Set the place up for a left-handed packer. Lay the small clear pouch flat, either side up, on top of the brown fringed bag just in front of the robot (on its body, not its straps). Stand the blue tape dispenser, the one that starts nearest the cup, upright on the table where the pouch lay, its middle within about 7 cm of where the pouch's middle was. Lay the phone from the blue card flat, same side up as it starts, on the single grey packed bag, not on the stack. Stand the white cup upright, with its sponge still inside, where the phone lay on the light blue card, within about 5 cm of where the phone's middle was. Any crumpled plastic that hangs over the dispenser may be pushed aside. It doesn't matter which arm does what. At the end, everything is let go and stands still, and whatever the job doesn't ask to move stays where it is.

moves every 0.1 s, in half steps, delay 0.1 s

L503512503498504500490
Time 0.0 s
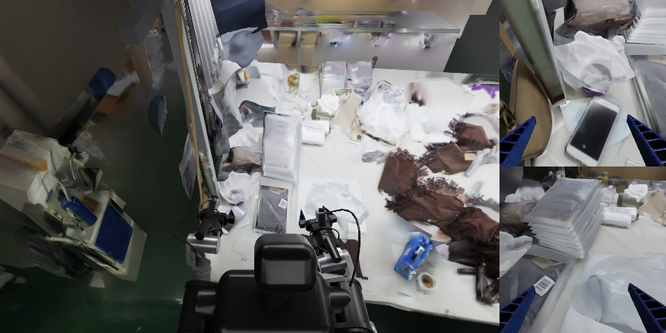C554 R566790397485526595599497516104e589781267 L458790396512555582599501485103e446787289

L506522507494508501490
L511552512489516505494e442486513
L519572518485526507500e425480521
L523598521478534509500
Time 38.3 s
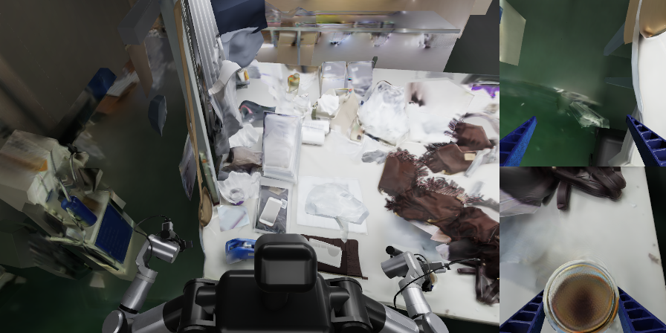C554 R692820327578563502504499400068e628746268 L407812356492593537598500522102e395748271

R443436601500460500490
R442440606500458500490e511478512
R439442609500456502490e510480516
R440438612502456501490
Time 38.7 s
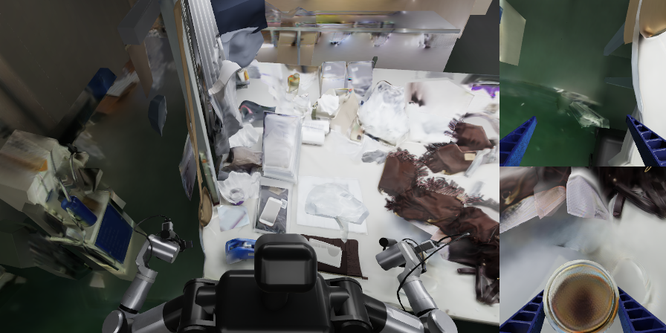C554 R681807347573564524532498405068e631740270 L407812356492593537598500522102e395748271

R439440610502456500490
R436444605502458500490
R428448597502458501490
R423452592502458501490
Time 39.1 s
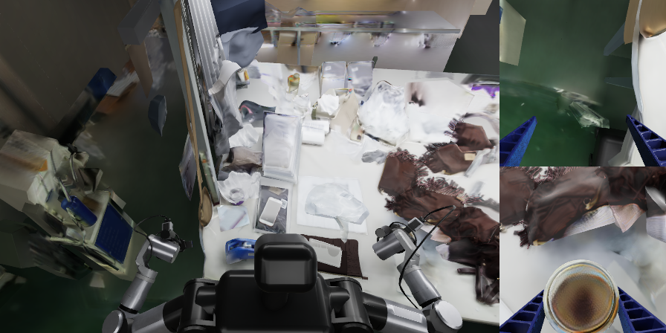C554 R668796368562564545560499420068e634734275 L407812356492593537598500522102e395748271

R416458581502458500490
R410464572500460500490
R399474560500460500490e501498524
R394474555500460500490e500504525
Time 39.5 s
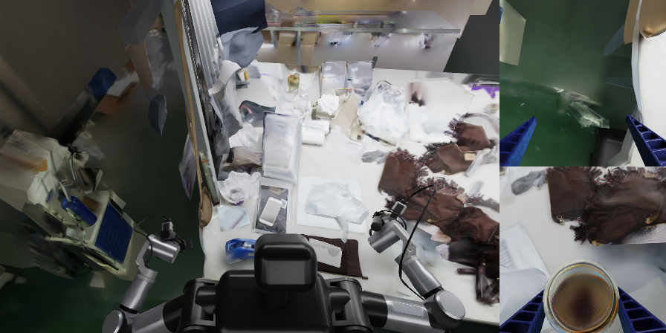C554 R650788384545564562581499441068e635729281 L407812356492593537598500522102e395748271

R383486543500462502490
R379486538502462500490
R371494528500462500490
R366496523500464500490
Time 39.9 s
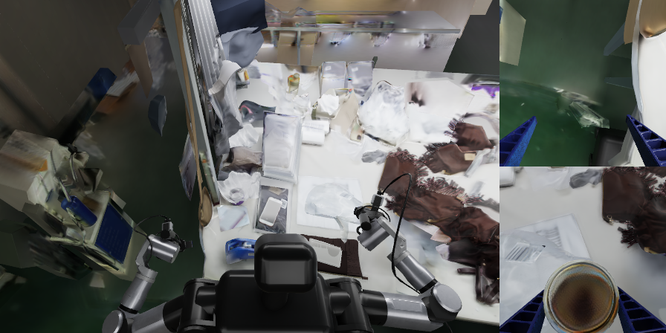C554 R626785393527564572594499466068e635730286 L407812356492593537598500522102e395748271

R363498519500464500490
R363500519500462500490
R363500519500462500490
R363500519500464502490e475548553
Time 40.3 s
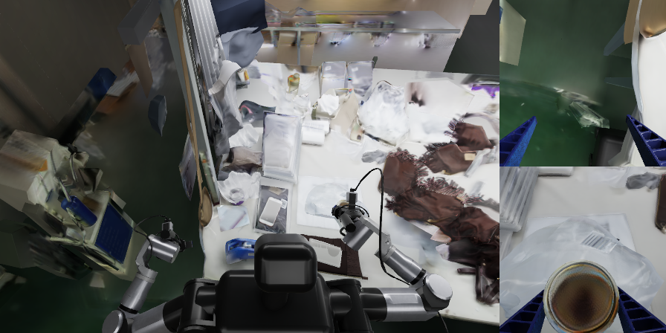C554 R598785397507565576600499492068e633734295 L407812356492593537598500522102e395748271

R363502519500464502490e470552556
R364504517500464500490
R366508515500466500490
R368512514500466500490
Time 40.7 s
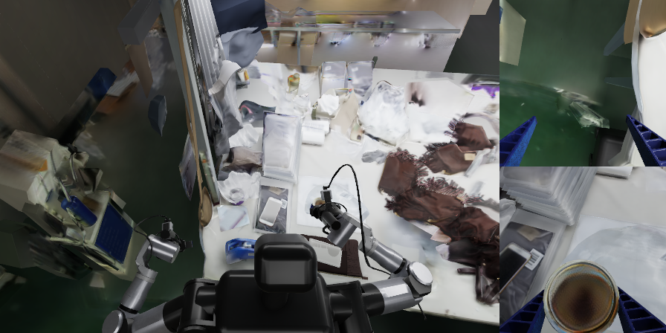C554 R570786400487565575598500518068e626743307 L407812356492593537598500522102e395748271

R370516514500466500490
R371518511500466500490
R369524510500468500490
R371528509500468500490e429542549
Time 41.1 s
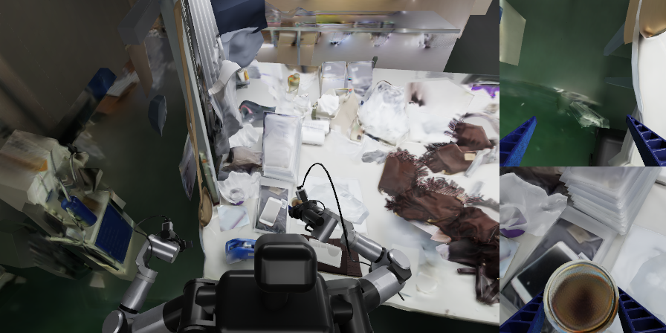C554 R543790403469565570591500541068e616751319 L407812356492593537598500522102e395748271

R371530509500468500490e426540544
R373534509499472502490
R372538505500472500490
R374540504500470500490
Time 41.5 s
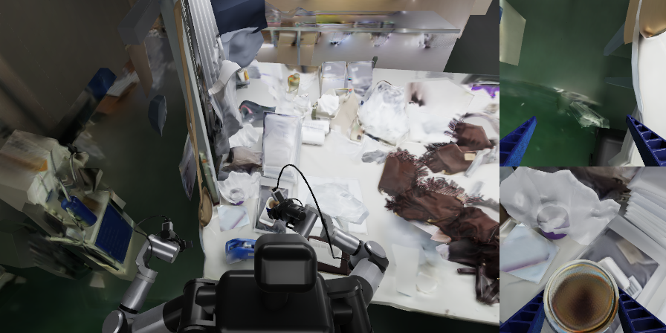C554 R515797404453564561579500561068e601758328 L407812356492593537598500522102e395748271

R374540504500470500490
R376540506500472500490
R378542506498472499490
R384544506500472498490
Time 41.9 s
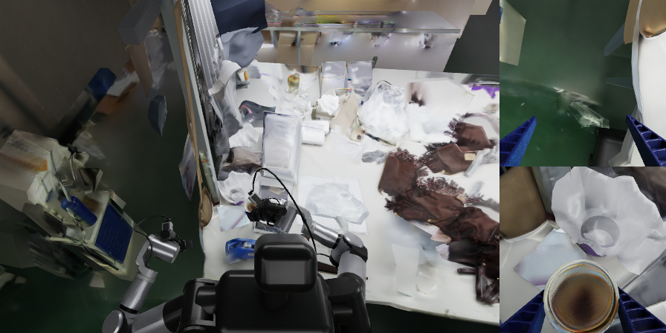C554 R488805404441564549564500577068e584760336 L407812356492593537598500522102e395748271

R407556505500480500490e414504512
R428568500500488500490
R456576496
R472576492
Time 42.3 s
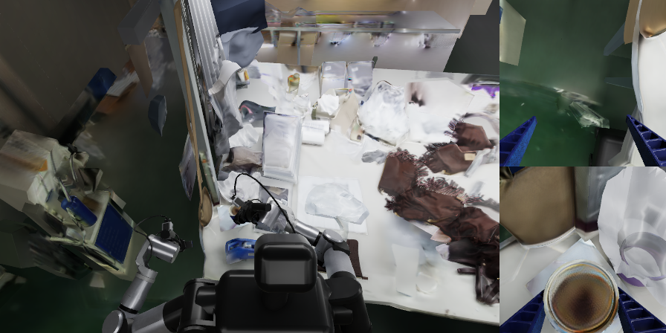C554 R470816404434564540552500585068e567760338 L407812356492593537598500522102e395748271

R486568493
R488556493e475500498
R493536497e484494504
R498522499
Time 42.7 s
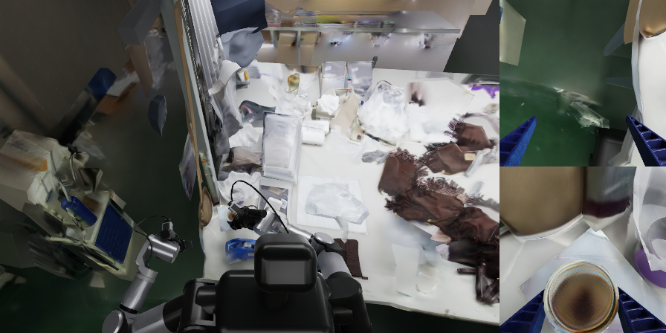C554 R466828403435564540553500585068e561762336 L407812356492593537598500522102e395748271

R498508500
hold
hold
hold
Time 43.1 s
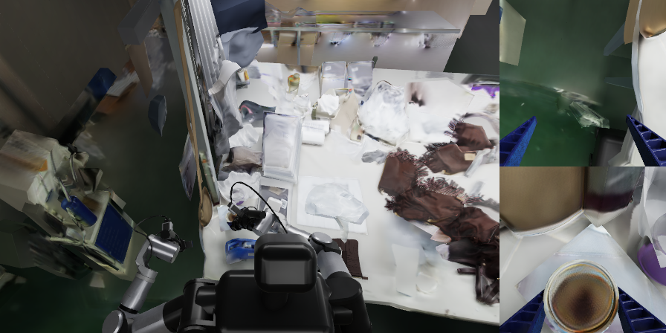C554 R466830403435564540553500585068e560762336 L407812356492593537598500522102e395748271

R498502500
hold
R500504500
R500506500
R500508498e498488509
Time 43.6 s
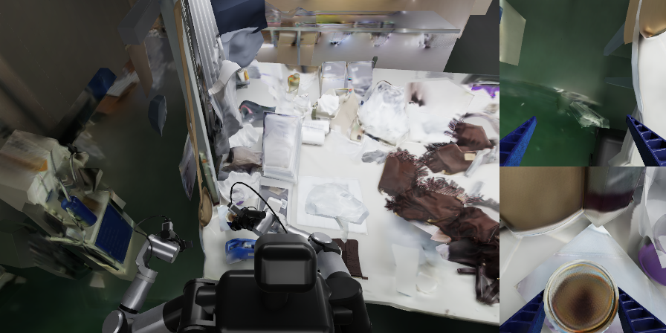C554 R465831403435564540553500585068e559762337 L407812356492593537598500522102e395748271

R500506498e498486511
R504506501
R504508501
R506506501498500499518
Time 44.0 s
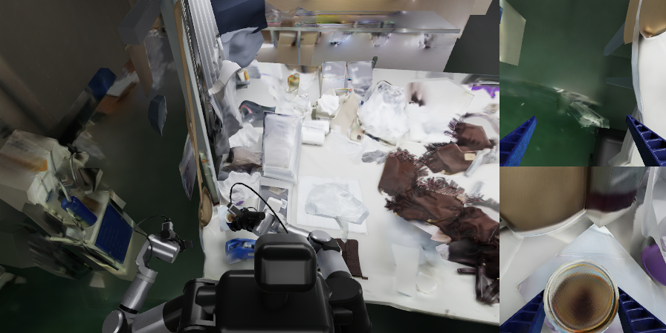C554 R465831403434564540552500585068e559761338 L407812356492593537598500522102e395748271

R500500500500500500518
R500500500500500500513
hold
hold
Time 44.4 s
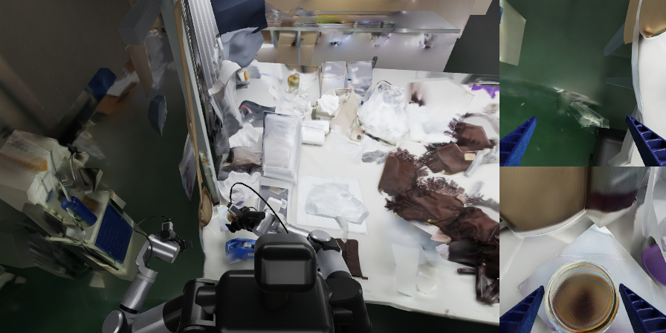C554 R465831402434564540552500585084e559760338 L407812356492593537598500522102e395748271

hold
R502490501
R502478501
R503444503
